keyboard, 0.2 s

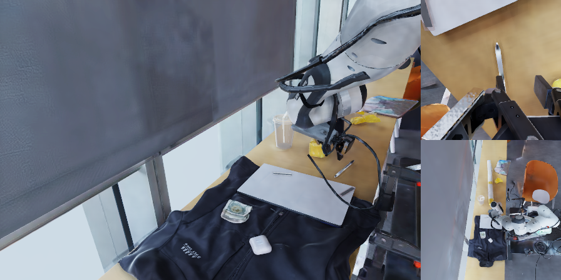R 372 437 794, 27 94 20, -54 -2 84, 40. Camera 514, -3 41 91, 100 7 0

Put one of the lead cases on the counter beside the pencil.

> a28 f1 s2 e7 j1 x1
